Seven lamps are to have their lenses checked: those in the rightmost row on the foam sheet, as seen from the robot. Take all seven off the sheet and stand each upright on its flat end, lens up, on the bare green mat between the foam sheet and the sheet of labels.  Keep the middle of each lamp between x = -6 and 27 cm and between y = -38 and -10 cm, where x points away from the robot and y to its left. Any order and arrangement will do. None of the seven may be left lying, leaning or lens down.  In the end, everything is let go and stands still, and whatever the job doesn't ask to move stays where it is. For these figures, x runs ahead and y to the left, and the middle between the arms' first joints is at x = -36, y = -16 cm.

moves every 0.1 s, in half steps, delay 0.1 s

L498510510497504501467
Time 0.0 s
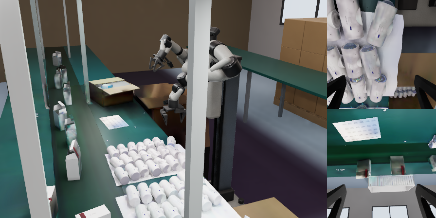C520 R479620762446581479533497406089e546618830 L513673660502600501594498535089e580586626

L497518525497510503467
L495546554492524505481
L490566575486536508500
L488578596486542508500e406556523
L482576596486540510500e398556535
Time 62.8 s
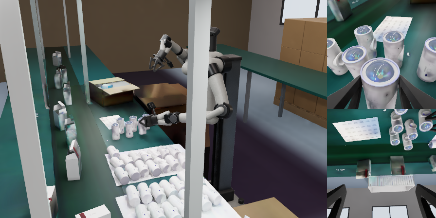C520 R479620762446581479533497406089e546618830 L466689711425524562565506576047e579649647

L492526529521498506490
L486522514511498506490
L490512503504498506490
L495504502
L496502499
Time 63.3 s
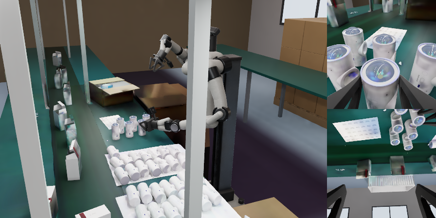C520 R479620762446581479533497406089e546618830 L465694715424516563564501577047e579656655

hold
hold
hold
L498502499500498500521
L498500499500500500521
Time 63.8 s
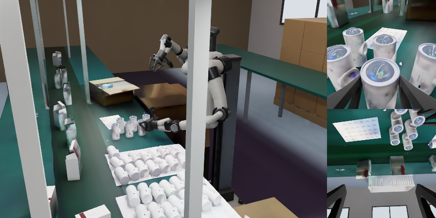C520 R479620762446581479533497406089e546618830 L465694715424515563564501577051e579656656

L498500499500500500515
hold
hold
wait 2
L507496494498500499500
L513490488496500499500
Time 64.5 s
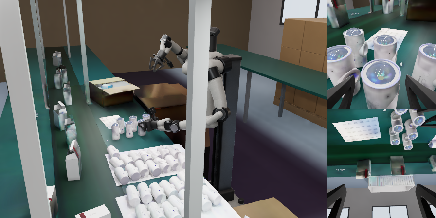C520 R479620762446581479533497406089e546618830 L464693714424515563564501577066e579654654

L530474475489500494500
L544468461484500492500
L535470445474502488500
L520478428466502483500
L480488416454502481500
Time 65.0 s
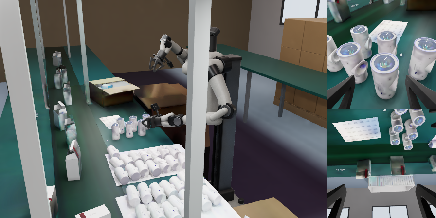C520 R479620762446581479533497406089e546618830 L471687704426532560565509576066e581645643

L450498409444502479500
L426504405440502478500
L417506406441504476500
L412506408439504475495
L411502412439504475495
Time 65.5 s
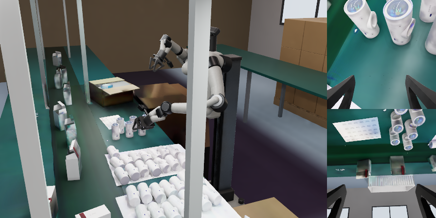C520 R479620762446581479533497406089e546618830 L455692677440574531571531563064e564631638

L410500414441504476494
L410498414441504476500
L419498425446504480500
L427496439453504483500
L449496464469504486500
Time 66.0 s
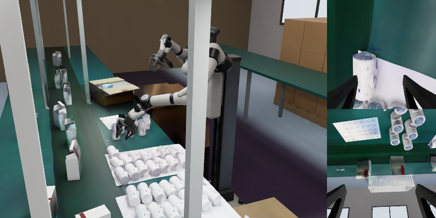C520 R479620762446581479533497406089e546618830 L436694652458590488580542543059e539619647

L467496486482504491500
L482498502492504497500
L493500506
L499500502
hold
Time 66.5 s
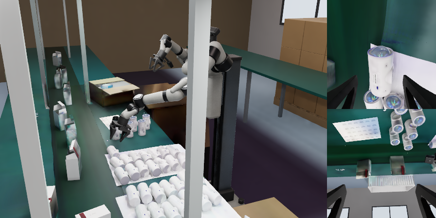C520 R479620762446581479533497406089e546618830 L432694650462591482582542539059e531617655

hold
L498506499499500502500
L494514498499500504500
L489524496497500508500
L487534500497500509500
L489536500498500506500
